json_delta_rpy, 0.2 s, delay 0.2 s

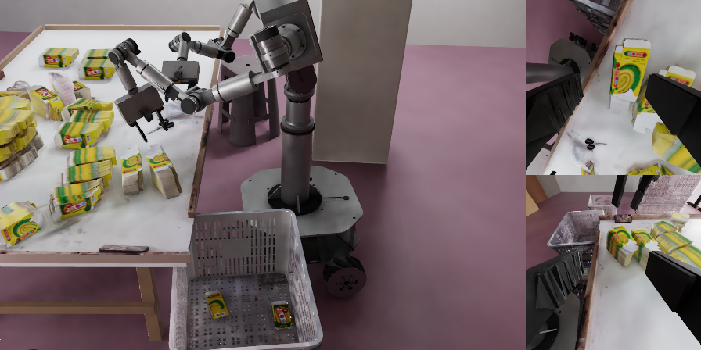R 512 38 236, 15 86 -49, 98 -18 -1, 72. L 591 278 224, -32 4 -95, 87 41 -27, 72. Base. Camera 422 1972 1178, -10 -82 -56, -99 13 0

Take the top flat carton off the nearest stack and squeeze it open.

{"left": {"position": {"x": -2.0, "y": 3.8, "z": -30.7}, "rotation": {"roll": 0.7, "pitch": 1.2, "yaw": -1.6}}}
